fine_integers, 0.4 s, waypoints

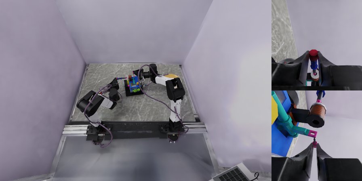R 467 9 187, 7 99 -15, -2 15 99, 9. L 389 180 181, 95 31 3, -3 0 100, 21. Camera -196 22 937, 53 -3 -85, -2 -100 2
46710,942,18657,497,23316,20059,893,38920,18028,18131,10198,14115,14462,2142

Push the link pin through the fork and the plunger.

46706,940,18634,514,23324,20065,0,39357,17382,18422,10181,14018,14567,0
